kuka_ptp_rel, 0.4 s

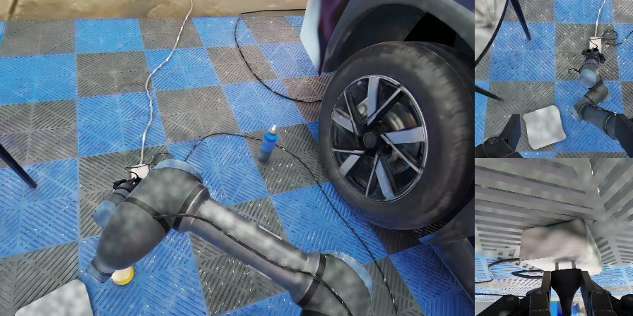R joints -46 -177 -71 5 42 -124, 762 42 60, 73 -33 -59, 42 91 1, 30. L joints -46 -54 -111 -85 71 40, 374 288 753, 45 -2 -89, 0 -100 3, 88. Camera 68 -6 1110, 54 -30 -78, -31 -94 15

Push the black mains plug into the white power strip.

R: PTP_REL {A1 -0.02, A2 -0.85, A3 0.80, A4 0.08, A5 0.00, A6 -0.02}
R: GRIP(0.0)
